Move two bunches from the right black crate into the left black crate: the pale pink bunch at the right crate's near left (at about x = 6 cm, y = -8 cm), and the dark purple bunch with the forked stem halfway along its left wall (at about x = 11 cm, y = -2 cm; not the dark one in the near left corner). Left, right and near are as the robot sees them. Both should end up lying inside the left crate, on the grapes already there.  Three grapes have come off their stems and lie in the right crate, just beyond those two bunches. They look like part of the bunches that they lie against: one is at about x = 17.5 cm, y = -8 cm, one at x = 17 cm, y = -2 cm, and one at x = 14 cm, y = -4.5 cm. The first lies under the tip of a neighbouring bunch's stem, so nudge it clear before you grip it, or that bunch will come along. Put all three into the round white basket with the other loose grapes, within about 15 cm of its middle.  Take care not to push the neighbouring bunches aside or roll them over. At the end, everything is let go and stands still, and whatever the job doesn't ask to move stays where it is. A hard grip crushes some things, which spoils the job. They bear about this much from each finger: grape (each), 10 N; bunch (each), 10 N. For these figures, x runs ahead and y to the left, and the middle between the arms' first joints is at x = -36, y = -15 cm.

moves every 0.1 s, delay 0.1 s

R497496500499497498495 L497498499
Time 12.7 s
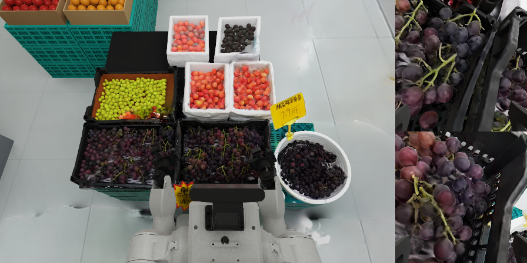C566 R584796350503561579588461527089e585789202 L460796353501560580587460529089e469790204

R494493500498495496495 L496496499
R489486500497489491495e528500512 L492492496e473499496
R487479502496485488495e539499521 L490489494e463498493
R478475502494479484495 L481485491
R475474502493475480495 L476483489
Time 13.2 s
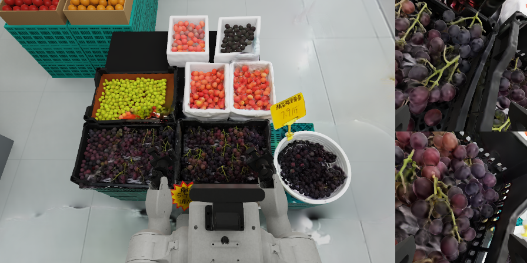C566 R578792349497567574578455544080e596788207 L456793351502560580587459529089e462789203

R469478500491469474500e587479566 L473482486e465492488
R461479498488463469500e590472585 L472482483e454489484
R456480497487458465500e584466601 L462481479e449484479
R455481497486455461500e570464613 L454480477500500503500
R454484496485451458500e552466617 L459484475
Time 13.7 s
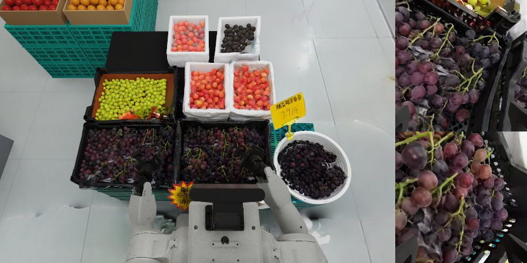C566 R565787349490576564546446571076e618784226 L438783343500559580587460529089e444784196

R451487493484447455500e536466622 L463487475e457473470
R449490491484442454500e526465623 L460491473e451465465
R448492490484437452500e518461626 L454491471e449459462
R449493489485431453500e513458624 L448491469e460458462
R449493488486425454500e509454623 L453495469
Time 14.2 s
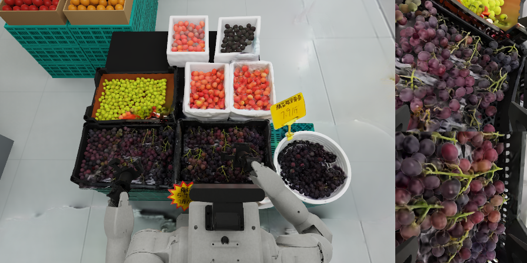C566 R548783348483584552502448585076e626780248 L416775331501559581587460528089e427772183

R449495487488419456500e506451621 L459497471
R447496486488413459500e502447620 L461499474e489472475
R446497484488408461500e496444619 L468499478e491477480
R444497484488403463500e489442619 L472500481
R442498484488399466500e481440619 L477500485
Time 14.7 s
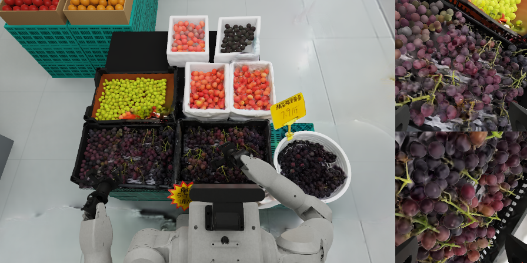C566 R534783345479591536452458577076e628773269 L396772319501559581587460528089e419758171

R439499484488395468500e472438619 L481501487
R437503484489392471500e466437616 L487501491
R434506484489390473500e458436614 L491501494e504501499
R435512485490393477500e455438606 L497502498e505505501
R435517485491396480500e452441599
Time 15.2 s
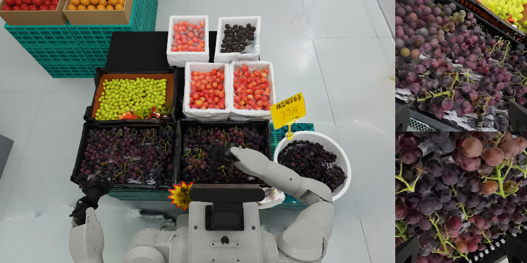C566 R523784342479596518414473542076e628763287 L388771314501560580588461528089e418754167

R441521487492406484500e454445588
R448525489494417487500e458449577
R459523493495433490500e466452565
R470520495496450493500e474456553
R481513499497466495500e482465539
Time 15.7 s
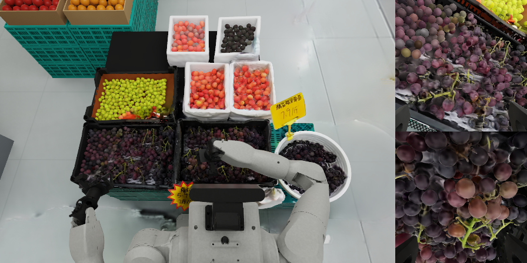C566 R510790338485599500403485479076e621753305 L388771314501560580587461528089e419754168

R490506502498479496500e489476525
R495500505500491498500e494488513
R496497503
R498500498
R499502497
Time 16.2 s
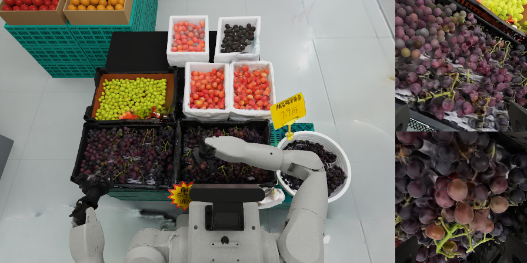C566 R506791339490599496410489457076e616745315 L388771314501560580587461528089e419755168

R499502498
R499501498
hold
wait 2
R498509500498501501500
R497517500497501501500
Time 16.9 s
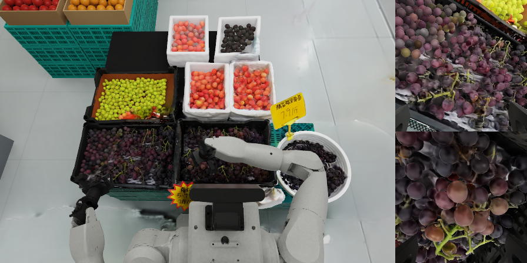C566 R506792339489599495411488457076e616745315 L388771314501560580587461528089e419755168

R498521500e499494505
R498519499e499490508
R499509504
R498501509
R499501505
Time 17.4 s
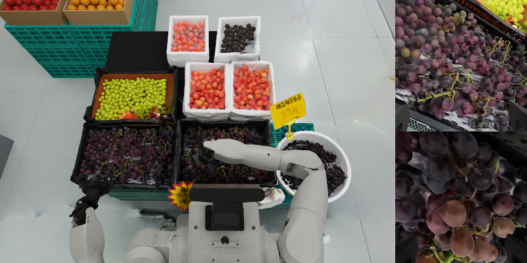C566 R505802337489599492411486457076e616744315 L388771314501560580587461528089e419755168

R499500502e499495504
R498499502e499495504
R499499502
R499497503
R499497503
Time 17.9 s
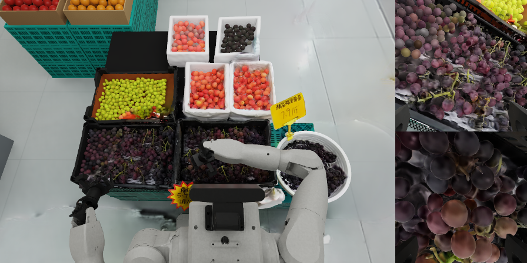C566 R505802337489599492411486457076e616744315 L388771314501560580587461528089e419755168

R500498502
hold
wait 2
R499508501
R497516502
R496521500
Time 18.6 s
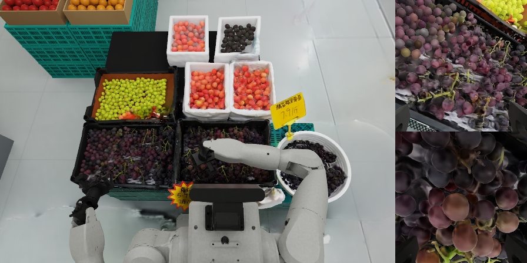C566 R505803339489599494410487458076e616744316 L388771314501560580587461528089e419755168

R497523496499500499500
R498522494e495505499
R498520495e496503500
R499514498
R499510501
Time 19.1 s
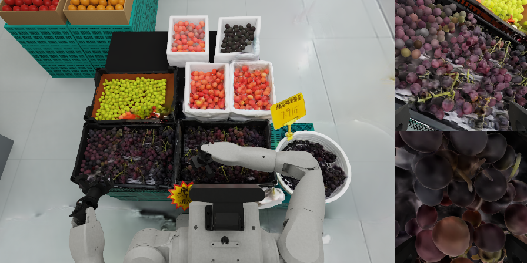C566 R503813338490599493410488458076e613747315 L388771314501560580587461528089e419755168

R498507500
R499506499
R500504498500500500495
R501503499500500500495
R501502499500500500495
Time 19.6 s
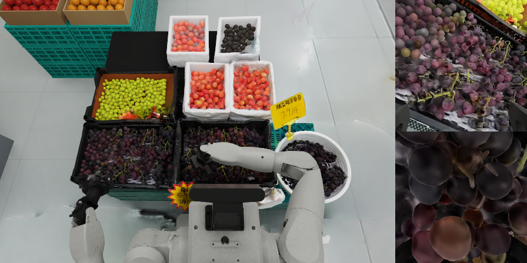C566 R503814339489599494410487458073e613747314 L388771314501560580587461528089e419755168

R501502499500500500495
R501502499499500500495
R501502499500500500495
hold
hold
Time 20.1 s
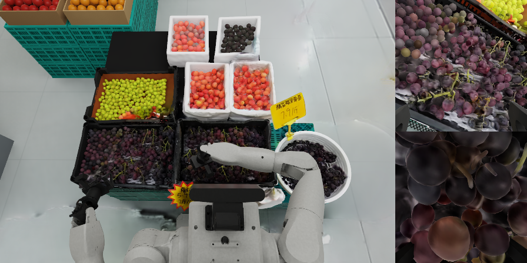C566 R502814339489599494410487458067e613748314 L388771314501560580587461528089e419755168

hold
hold
R500500499499500500495
R500500499499500500508
hold
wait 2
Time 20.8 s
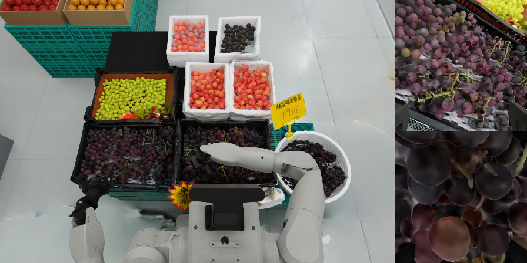C566 R502814339489599494410487458066e613748314 L388771314501560580587461528089e419755168

R500498500
R500496500
R500490500
R499483500
R498474500
R497465504
R495457506
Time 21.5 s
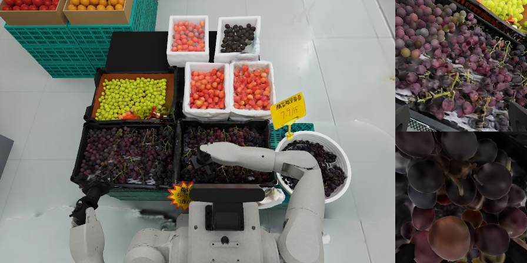C566 R502810336490599491410487458066e613746316 L388771314501560580587461528089e419755168

R494453506
R493456504
R493459503
R495469503e498475515
R496477502e499477513
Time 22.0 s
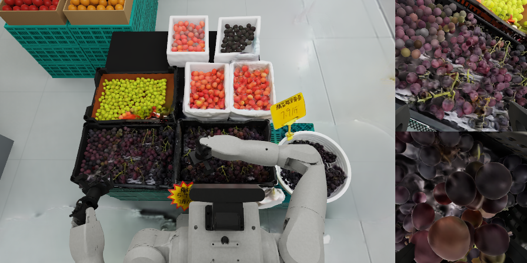C566 R501793338490599491410487459066e613738320 L388771314501560580587461528089e419755168

R497484504
R498490503
R498495501
R498495500
R498496500
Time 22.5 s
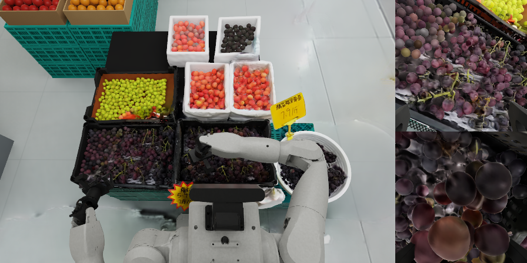C566 R501789339490599492410487459066e613733323 L388771314501560580587461528089e419755168

R498495500
R499496500
R499496501
R499498501
hold
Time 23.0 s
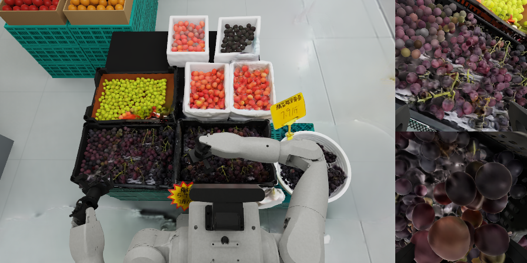C566 R501788338489599492410487458066e613733323 L388771314501560580587461528089e419755168

hold
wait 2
R495500501501502500500
R489499502501503500500
R477499502500505500500
R468499504500507500500
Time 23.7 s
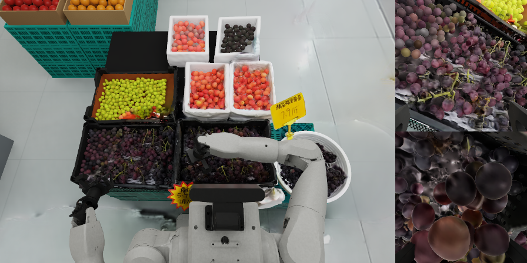C566 R498788339489599493409487461066e610733324 L388771314501560580587461528089e419755168

R455499504500510500500
R447499503500512500500
R440498503500513500500e443500512
R438498503500514500500e441498510
R438497505501514500500
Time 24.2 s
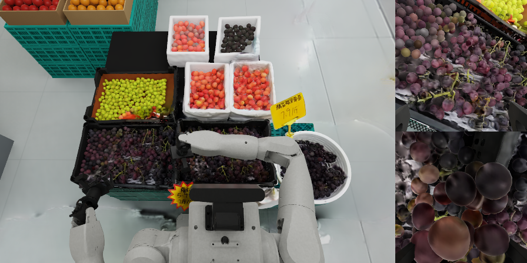C566 R477787343492600497402491481066e589735329 L388771314501560580587461528089e419755168

R426497502500514505500
R424500496499512507508
R441507497500510500500
R455517500500508500500e454502493
R466522501500505500500e464503492
